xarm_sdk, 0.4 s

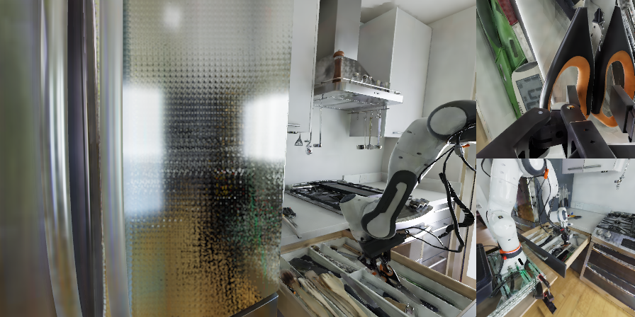R 445 -121 -101, -23 -41 -88, 27 85 -46, 32. Camera -46 730 429, 93 -35 -9, -35 -94 3
arm.set_servo_cartesian([445.1, -120.5, -101.4, -152.6, -4.5, 159.8])
arm.set_gripper_position(306)

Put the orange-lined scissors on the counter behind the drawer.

arm.set_servo_cartesian([441.7, -126.5, -114.1, -153.6, -5.4, 160.1])
arm.set_gripper_position(305)
